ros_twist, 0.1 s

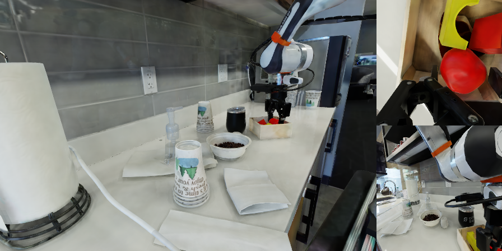R 434 -236 48, -2 1 -100, 90 -43 -2, 68. Camera 44 558 302, 76 -58 -30, -62 -79 -6

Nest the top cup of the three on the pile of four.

twist: {linear: {x: -0.011, y: 0.004, z: 0.183}, angular: {x: 0.00, y: 0.00, z: 0.00}}
gripper: {position: 0.069}
